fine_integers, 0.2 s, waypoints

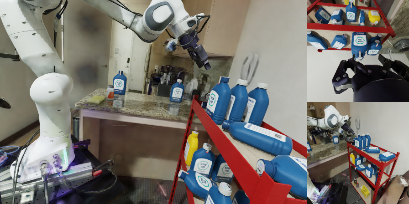R 457 -385 337, 47 -49 -73, 74 67 2, 86. Camera -196 -661 342, 75 61 -27, 66 -74 15
45734,-38528,33663,9856,22178,-3662,8633

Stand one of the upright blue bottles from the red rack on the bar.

47616,-41824,35929,10567,21582,-4373,8634
